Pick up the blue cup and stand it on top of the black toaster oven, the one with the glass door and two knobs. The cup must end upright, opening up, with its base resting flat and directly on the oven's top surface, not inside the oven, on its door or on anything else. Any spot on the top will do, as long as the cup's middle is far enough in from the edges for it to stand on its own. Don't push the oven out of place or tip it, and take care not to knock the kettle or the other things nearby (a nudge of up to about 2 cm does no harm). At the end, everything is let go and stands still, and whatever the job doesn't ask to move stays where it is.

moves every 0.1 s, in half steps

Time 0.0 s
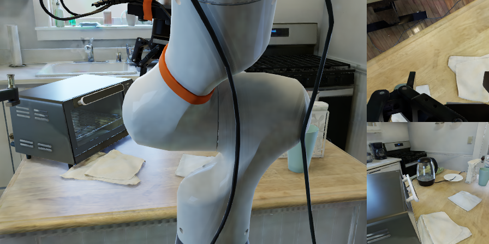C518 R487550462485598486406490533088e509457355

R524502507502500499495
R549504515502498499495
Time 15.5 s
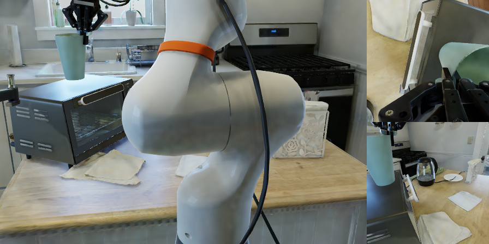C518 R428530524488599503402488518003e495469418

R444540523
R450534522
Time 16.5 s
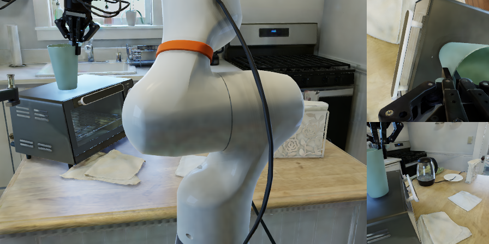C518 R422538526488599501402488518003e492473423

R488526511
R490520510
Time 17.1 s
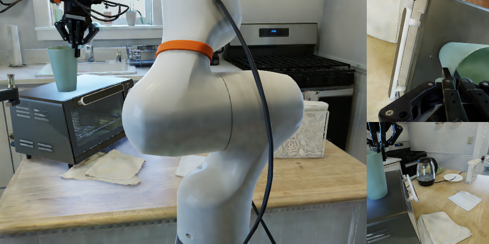C518 R421539527488599502402487518003e492474423

R495512503
R498510501
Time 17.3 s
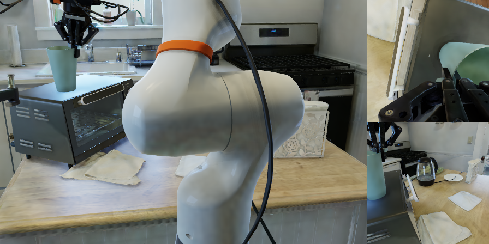C518 R421539527487599502402487518003e492474423

R500510500
R499510498
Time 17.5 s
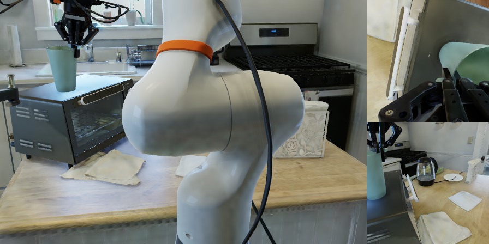C518 R421539527487599502403486518003e492474423

R499508498
R499508498
R499508498
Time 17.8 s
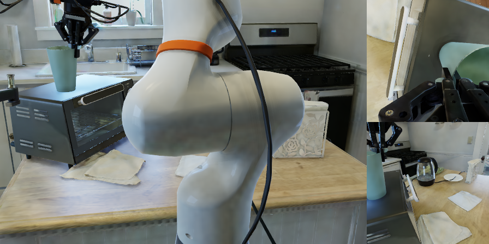C518 R421539527487599502403486518003e492474423

R499508498499498498523
R499508498499498498523
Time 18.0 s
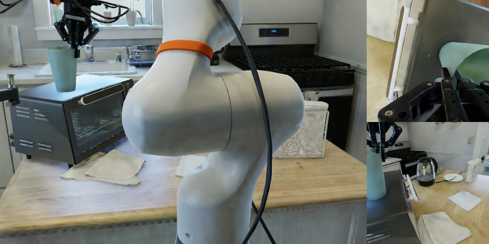C518 R421540527487599502402487518010e492474423

R499508498499498498521
R501500502502498499512
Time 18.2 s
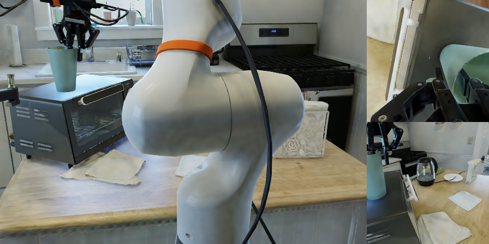C518 R421542527487599501402487517025e492474423

R501492502
R503488501
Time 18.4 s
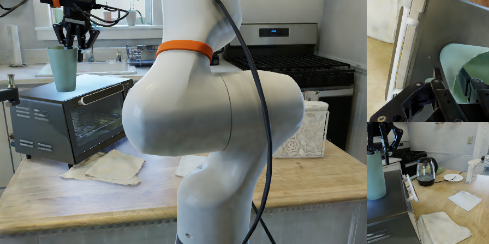C518 R421542527487599502402487517026e492474424

R504488498
R504488498
